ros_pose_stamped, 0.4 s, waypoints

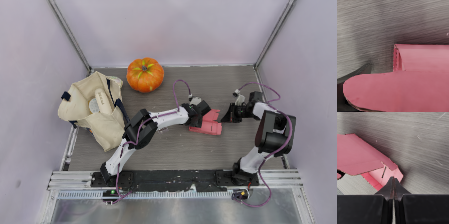R 304 -278 50, 36 60 -71, 16 -79 -59, 0. L 304 -94 21, 50 -7 -86, -18 -98 -2, 70. Camera -168 12 962, 50 1 -87, -1 -100 -2
right_pose: {position: {x: 0.3039, y: -0.2782, z: 0.0504}, orientation: {x: -0.924, y: -0.016, z: -0.203, w: 0.323}}
right_gripper: {position: 0.0000}
left_pose: {position: {x: 0.3037, y: -0.0945, z: 0.0205}, orientation: {x: 0.961, y: -0.089, z: 0.262, w: 0.012}}
left_gripper: {position: 0.0700}

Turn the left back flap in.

right_pose: {position: {x: 0.3161, y: -0.2843, z: 0.0466}, orientation: {x: -0.929, y: 0.139, z: -0.195, w: 0.280}}
left_pose: {position: {x: 0.3055, y: -0.0903, z: 0.0112}, orientation: {x: 0.969, y: -0.089, z: 0.232, w: -0.004}}
left_gripper: {position: 0.0702}
